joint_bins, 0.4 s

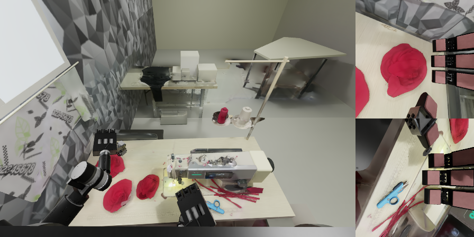R joints 102 -91 -165 -83 -90 52 79, 342 -35 100, 34 78 -52, 92 -40 1, 15, tips -21 94 158, -31 114 143, -40 124 111, -37 144 88. L joints 59 77 123 86 46 -56 130, 625 392 144, 64 -44 -63, -44 -88 17, 42, tips -22 -99 157, -31 -140 156, -36 -161 132, -36 -179 105. Torso joints 13. Base. Camera 107 0 883, 73 1 -68, 0 -100 -1

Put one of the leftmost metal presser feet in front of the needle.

131 135 127 139 108 106 161 31 128 128 128 128 128 128 128 128 128 128 128 128 128 128 128 128 128 128 128 87 128 128 128 128 128 128 128 128 128 128 128 128 128 128 128 128
